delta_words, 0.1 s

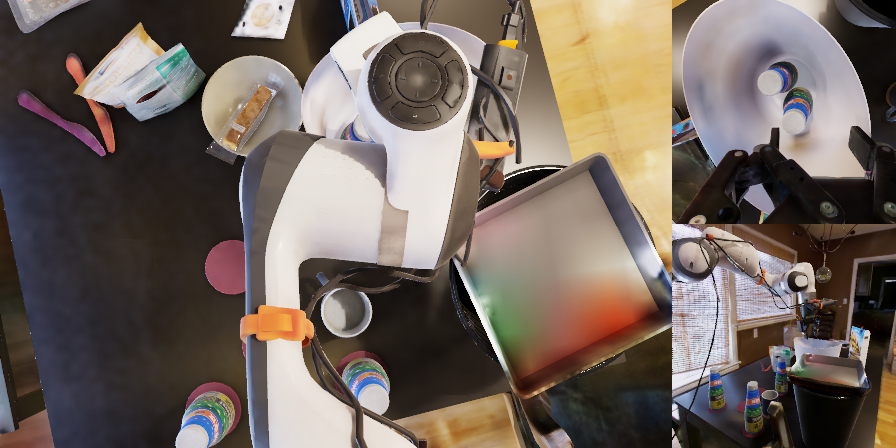R 104 798 177, 10 99 14, -18 15 -97, 62. Camera 1153, 3 100 8, 100 -3 0

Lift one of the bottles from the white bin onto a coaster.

R left 14 down 14 away 37 tipnear 2 ccw 10 tipleft 4 close 1
